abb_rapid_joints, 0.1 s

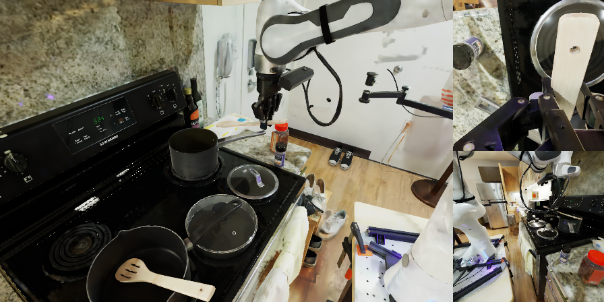R joints -18 -5 -4 -118 -1 111 -3, 485 -194 270, -3 0 -100, 30 95 -1, 25. Camera 329 504 652, 32 -76 -57, -92 -39 0
MoveAbsJ [-17.7,-5.0,-4.0,-117.8,-0.6,111.4,-2.6], vmax, fine, tool0;
g_MoveTo 24.9;

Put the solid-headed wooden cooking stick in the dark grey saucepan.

MoveAbsJ [-15.8,2.3,-2.1,-107.4,-0.1,105.3,0.2], vmax, fine, tool0;
g_MoveTo 0.4;
